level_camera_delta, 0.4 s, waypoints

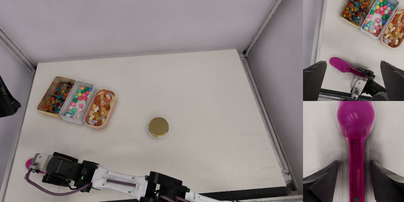R -380 808 106, -80 58 15, 19 0 98, 52. L -432 469 228, -18 72 67, 97 0 25, 90. Camera 826, -2 89 46, 100 2 0

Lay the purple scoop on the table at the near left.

R526455495500501499501 L499500500500500500500
